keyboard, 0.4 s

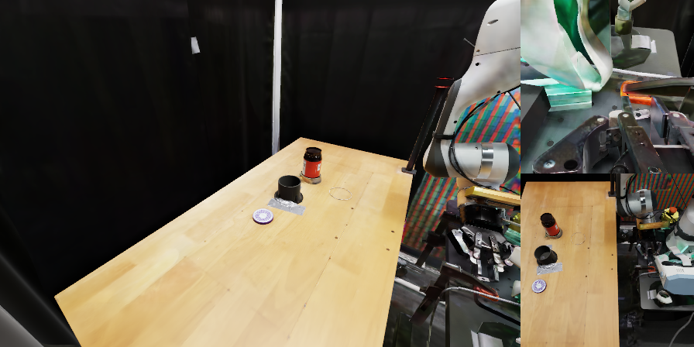R 518 446 306, -40 45 -80, -89 1 46, 24. Camera 460, 0 50 87, 100 0 0

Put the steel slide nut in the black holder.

> d30 r38 w62 x24
